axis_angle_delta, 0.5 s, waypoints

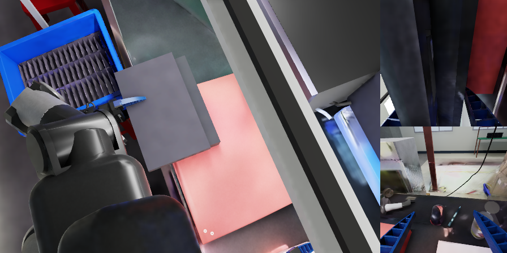R 437 -213 245, 95 15 -29, 15 -99 -1, 102. L 132 424 100, 100 0 1, 1 0 -100, 67. Camera 137 -8 1158, 10 27 -96, 94 -35 0

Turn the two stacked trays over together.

left position: 0.0 -0.1 -0.7; rotation: -0.28 0.14 -0.95 0.2; gripper: 2.5
